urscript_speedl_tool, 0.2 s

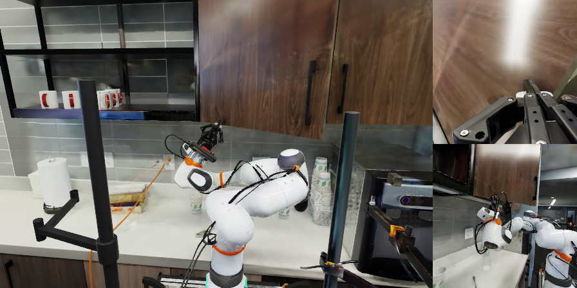R 19 202 1170, 56 -80 22, 81 58 10, 0. Camera 827, 0 26 97, 100 0 0

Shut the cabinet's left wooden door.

speedl(in_tool([-0.040, 0.059, 0.045, 0.30, -0.11, 0.16]), a=5)
rq_move(255)
